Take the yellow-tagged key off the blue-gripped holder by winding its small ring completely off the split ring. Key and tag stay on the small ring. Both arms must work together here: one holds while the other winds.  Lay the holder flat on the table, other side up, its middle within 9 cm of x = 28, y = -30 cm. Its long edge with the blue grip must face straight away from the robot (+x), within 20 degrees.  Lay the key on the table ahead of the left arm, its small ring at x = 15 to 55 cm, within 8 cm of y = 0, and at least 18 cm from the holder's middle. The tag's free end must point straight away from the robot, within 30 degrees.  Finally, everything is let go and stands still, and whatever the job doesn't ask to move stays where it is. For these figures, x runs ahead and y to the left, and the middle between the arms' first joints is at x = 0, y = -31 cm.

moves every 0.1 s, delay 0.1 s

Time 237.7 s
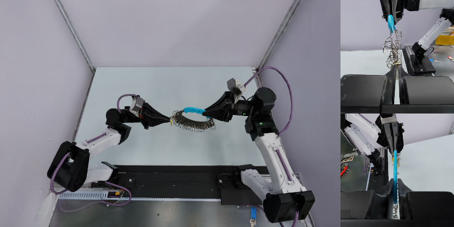C558 R527649344401501510510517598007 L495661343597477492491497400003

R501496502 L500503498
R501496502 L500503498
R501496502 L500503498
R501496502 L500503498
R501496502 L500503498
R501496502 L500503498
R501496502 L500503498
R501496502 L500503498
R501496502 L500503498
R501496502 L500503498
R501496502 L500503498
R501496502 L500503498
R501496502 L500503498
R501496502 L500503498
R501496502 L500503498
R501496502 L500503498
R501496502 L500503498
R501496502 L500503497
R501496502 L500503498
R501496502 L500503498
R501496502 L500503498
R501496502 L500503498
R501496502 L500503498
R501496502 L500503498
R501496502 L500503498
R501496502 L500503498
R501496502 L500503497
R501496502 L500503497
R501496502 L500503497
R501496502 L500503498
R501496502 L500503498
R501496502 L500503498
R501496502 L500503498
R501496502 L500503498
R501496502 L500503498
R501496502 L500503498
R501496502 L500503498
R501496502 L500503498
R501496502 L500503498
R501496502 L500503497
R501496502 L500503498
R501496502 L500503498
R501496502 L500503498
R501496502 L500503498
R501496502 L500503498
R501496502 L500503498
R501496502 L500503498
R501496502 L500503498
R501496502 L500503497
R501496502 L500503498
R501496502 L500503497
R501496502 L500503497
R501498501502502502495 L499502497
R502500501502503504495 L498501496500501500498
R502503500503503506495 L498501495
R502504501503504507495 L497501495500500500498
R502502502503504507495 L497499495
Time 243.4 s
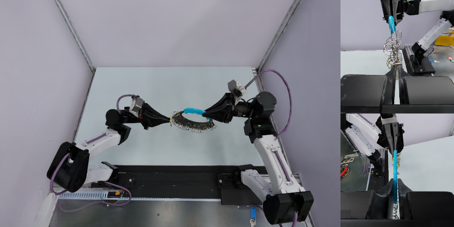C558 R527651343401498510510517598007 L494662342597476492491496400003

R502501502502504508495 L497496495501499499498
R503501503502505508495 L497495496
R503502504502506509495 L497495496501498498498
R503502506501506509495 L497495497
R503503506501506509495 L496495497501498498498
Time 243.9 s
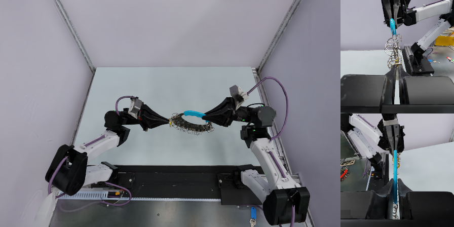C558 R527652341401491510508515599007 L494661341597476493492497400003

R504500507501506508495 L497495498
R504499508500506506495 L497496499
R504498509500506505495 L498496500
R504498509499506504495 L498497500
R504501511497506503495 L498498500
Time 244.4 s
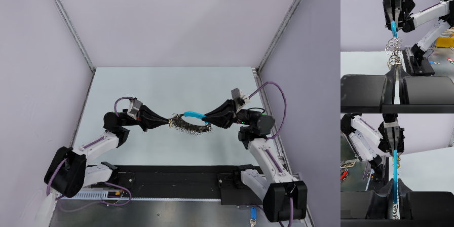C558 R527653340401486509508513599007 L493660340596474494493497400003

R504501511497506503495 L498498500
R504501511497506503495 L498498500
R504500511497506503495 L498498500
R503500511497506503495 L498498500
R503500511497506503495 L498498500
R504501511497506503495 L498498499
R504501511497506503495 L498498499
R504501511497506503495 L498498499
R503501511497506503495 L498499500
R504501511497507503495 L498497499
R504501511497507503495 L498496499
R504501511497507503495 L497495498501500499498
R503501512497506503495 L497494498
